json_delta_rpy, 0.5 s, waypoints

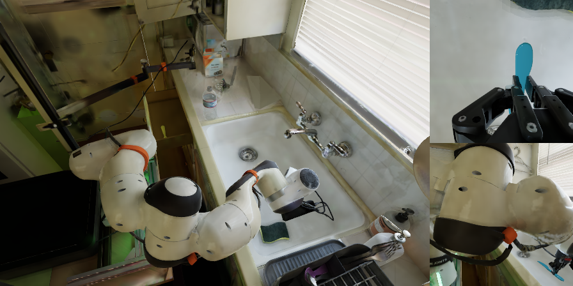R 569 -115 87, 0 31 -95, -100 -4 -1, 11. Camera 179 -520 1008, 18 65 -74, 96 -27 0

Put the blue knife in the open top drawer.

{"arm": {"position": {"x": -91.5, "y": 151.9, "z": 81.9}, "rotation": {"roll": 8.7, "pitch": -10.6, "yaw": 8.8}, "grip": 0.00}}
